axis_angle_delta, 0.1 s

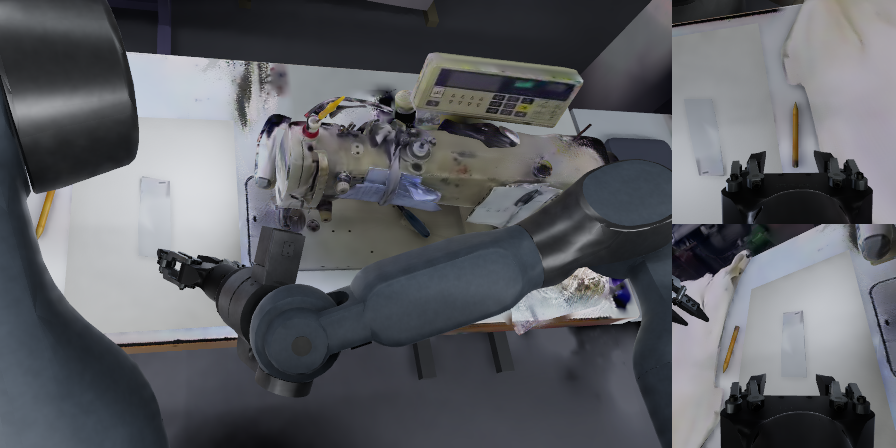R 438 208 98, 57 40 -72, 2 -88 -47, 59. L 563 394 122, -2 0 -100, 14 99 0, 58. Camera 146 198 840, 40 -26 -88, -11 -96 24

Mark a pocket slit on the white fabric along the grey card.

done
